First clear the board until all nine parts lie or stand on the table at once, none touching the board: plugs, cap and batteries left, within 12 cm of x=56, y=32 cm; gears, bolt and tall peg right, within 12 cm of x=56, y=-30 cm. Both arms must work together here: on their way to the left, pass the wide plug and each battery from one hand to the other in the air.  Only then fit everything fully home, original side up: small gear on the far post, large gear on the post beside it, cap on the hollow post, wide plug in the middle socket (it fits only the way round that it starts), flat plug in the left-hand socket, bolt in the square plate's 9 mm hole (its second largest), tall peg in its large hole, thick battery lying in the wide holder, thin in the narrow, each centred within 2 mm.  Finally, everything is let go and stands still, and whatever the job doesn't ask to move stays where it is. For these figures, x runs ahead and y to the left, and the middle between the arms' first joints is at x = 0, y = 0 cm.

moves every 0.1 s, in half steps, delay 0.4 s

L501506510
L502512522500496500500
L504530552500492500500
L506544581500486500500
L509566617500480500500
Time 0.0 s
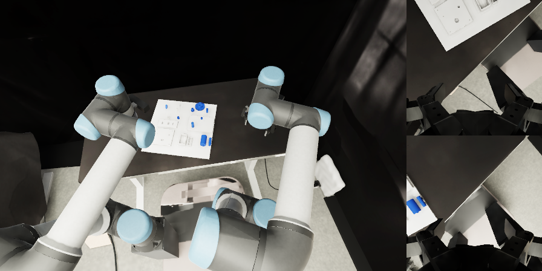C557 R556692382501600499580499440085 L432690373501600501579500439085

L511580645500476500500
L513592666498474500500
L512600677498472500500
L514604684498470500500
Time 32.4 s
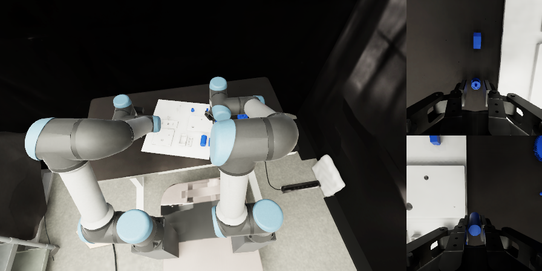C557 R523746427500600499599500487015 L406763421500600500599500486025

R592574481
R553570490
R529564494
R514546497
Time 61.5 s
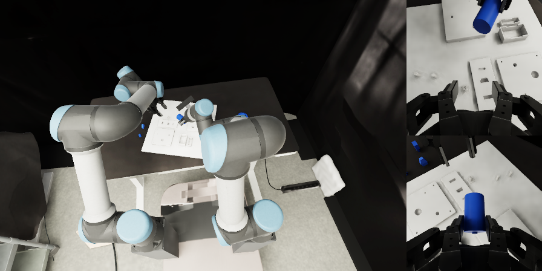C557 R468739434455583533559500581031 L442745449554582480466500406049

R491532511500488500490 L502494498
R496522506 L500496500
R500516504
R500510502
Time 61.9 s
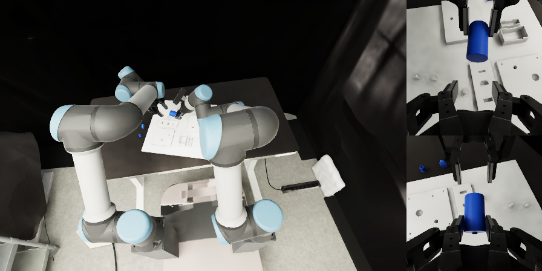C557 R462741441447582521536500593031 L443745449554582480466500406049

R500508502
R500506502
R500506502
R500504502
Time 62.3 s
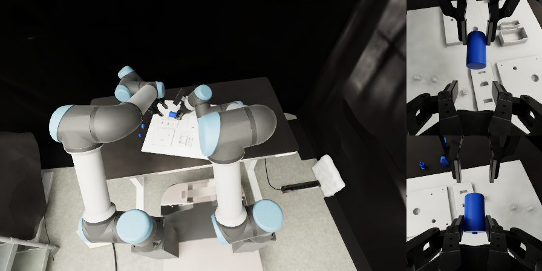C557 R461743441447582520534500594031 L443744449554582481466500406049

hold
hold
hold
hold
hold
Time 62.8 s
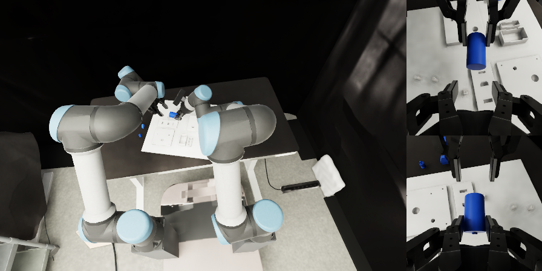C557 R461744442447582519534500594031 L443744449554582481466500406049

L508502497
L517502491
L531502486
L544502481
L552500480
L558498478
L552498480
L545498483
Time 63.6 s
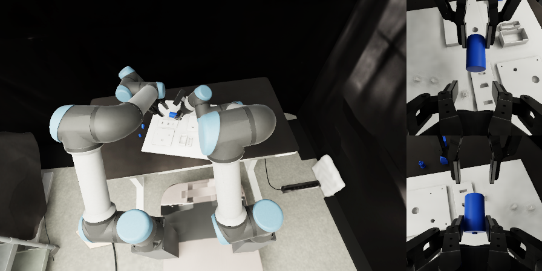C557 R461744442447582519534500594031 L445745448554582481466500406049

L535498487
L525496490
L517496491
L510496495
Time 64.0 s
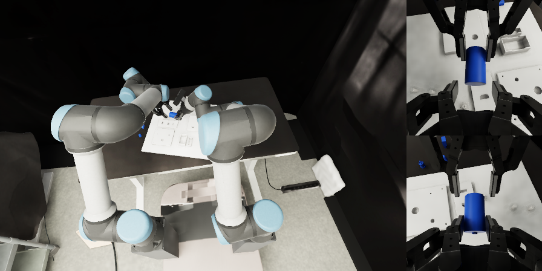C557 R461744442447582519534500594031 L451745446554582481466500406049

L508496497
L506496496
L506496496500500500460
L504496496500500500460
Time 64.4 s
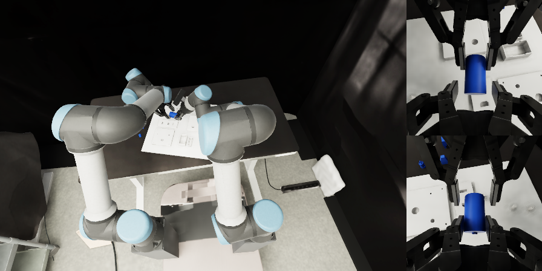C557 R461744442447582519534500594031 L453745445554582481466500406049

L502498498500500500460
L502498498
L500500500500500500460
L500500500500500500469
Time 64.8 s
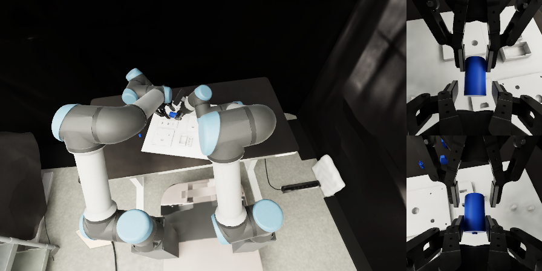C557 R461744442447582519534500594031 L454745445554582481466500406049

L500500500498500500469
L500500500498500500469
R500502500500500500514
R500502500500500500514
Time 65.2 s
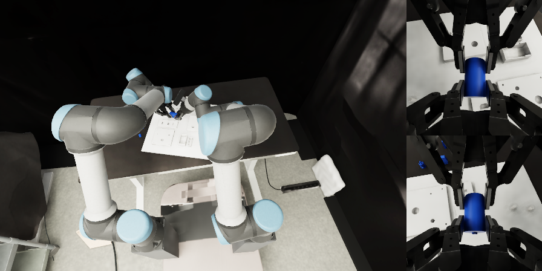C557 R461744442447582519534500594031 L454744444554582481466500406031

R500502500500500500514
R500502500500500500514
R500502500500500500514
hold
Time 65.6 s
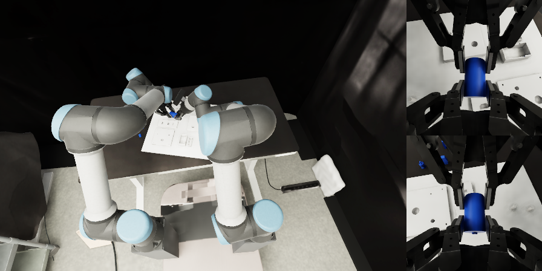C557 R461744442447582519534500594031 L454744444554582481466500406031

hold
hold
hold
hold
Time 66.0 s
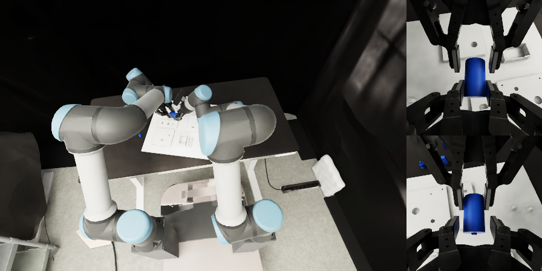C557 R461744442447582519534500594045 L454744444554582480466499406031

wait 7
R512498495 L488498505
R523496492 L475496508
R550494478500510500500 L461484513
R571490465500518500500 L448472518
R593498443500546500495 L447452512
R606508426502572500495 L449436506
R617518409502596500490 L422446492500494500490
R624524399502612500490 L393458478502490500490
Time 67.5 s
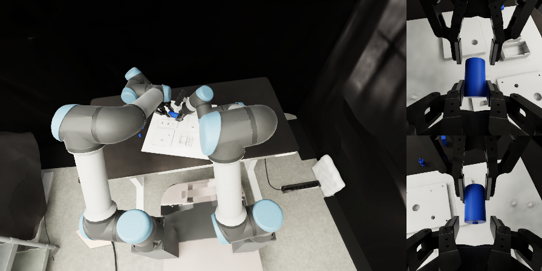C557 R465744440447582520536500593045 L451743446554582480466500406031

R629526392502622502490 L356484465502486500490
R629526388504626502491 L327506455502484500490
R627526387504626502491 L308524447502482500490
R625526389504624502492 L296536444500480500490
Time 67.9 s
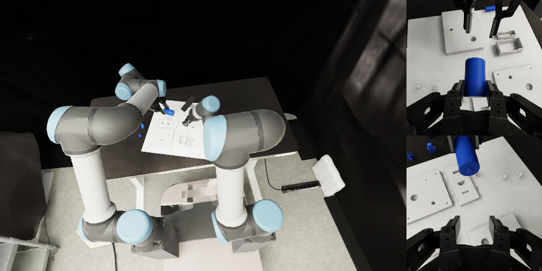C557 R478747431456583535562500578040 L444738446554582481467499406031

R610522402504608500492 L290542442500480500490
R597518415504594500494 L288546439500480500490
R573510435504570500500 L302564443500480502490
R554506452504552500500 L316578446500482502490
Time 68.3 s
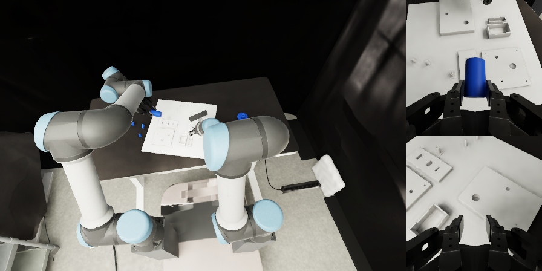C557 R493751417480583552593500536032 L423739441555582485474500404031

R535502469504536500500 L363594457500486500490
R522500480502524500500 L404606469498490500490
R513498489502514500500 L443594480
R506496494502508500500 L471580486
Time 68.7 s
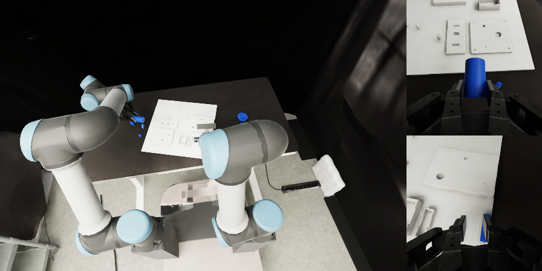C557 R503754408499583556600500502026 L401744436556582490481501402031

R502496498 L487558491
R500496498 L494540494
R500494500 L496526494
R500496500 L498516496
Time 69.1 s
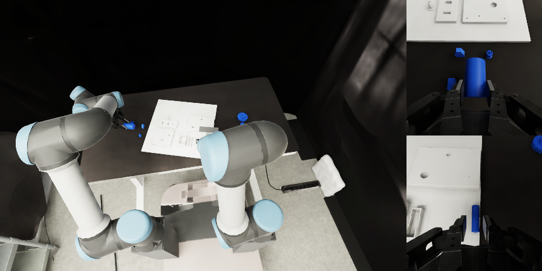C557 R507754405506582556599500490026 L387756432556582492486500401031

R500496500 L498510496500500500514
L500506496500500500513
L500504496500500500513
L500504496500500500513
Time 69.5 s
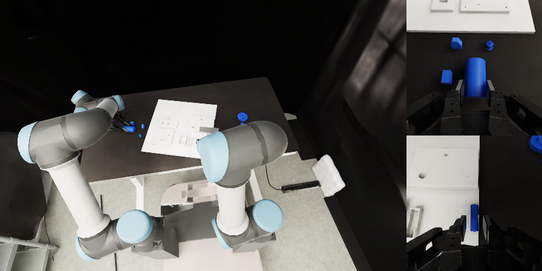C557 R507754405506582557599500489026 L386761431556582492486500401031

L500502496500500500513
hold
hold
hold
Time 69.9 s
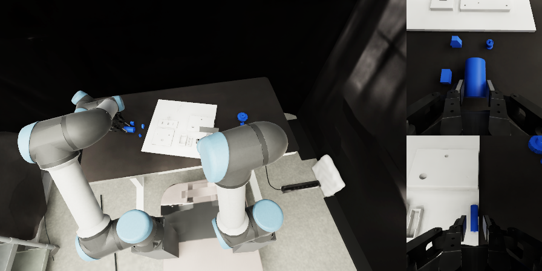C557 R507754405506582557599500489026 L386761431556582492486500401037

hold
hold
hold
R500510500 L500486502
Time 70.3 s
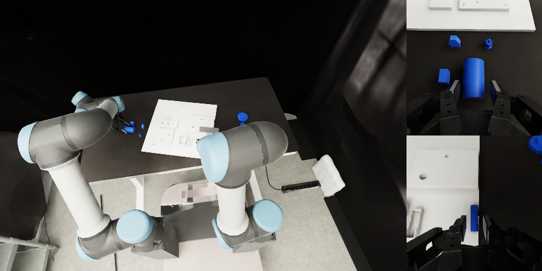C557 R507754405506582557599500489026 L386762431556582492486500401044

R500518500 L500474502
R500532500 L502446504
R500542500 L504420506
R500542500498498500500 L523404534500506500500
R500540500 L546396560500512500500
R500530500 L573404594500518500493
R500524500 L595412620500524498493
R500516500 L610426635500528498489
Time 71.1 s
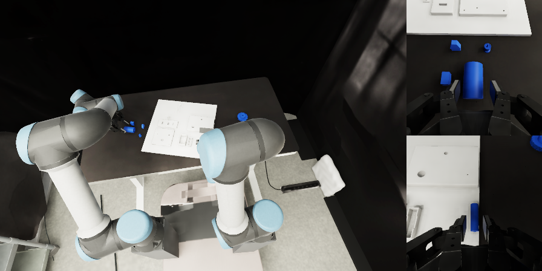C557 R507757405506582557599500489026 L386756431556582492486500401044

R500510500 L617438643500528498489
R500506500 L607466627500526498490
L594490610500522500494
R500502500500500500474 L568512577498516500495
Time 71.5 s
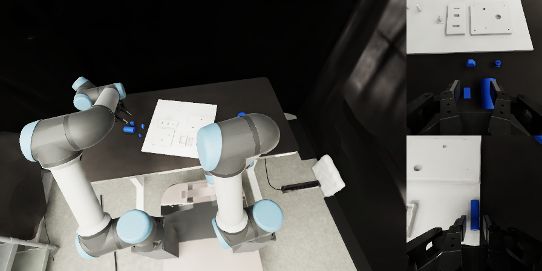C557 R507761405506582557599500490026 L394744442556582488478500402040

R500500500500500500474 L546526552498510500500
R500500500500500500474 L528528530498506500500
L517524517
R500498500500500500485 L509518509
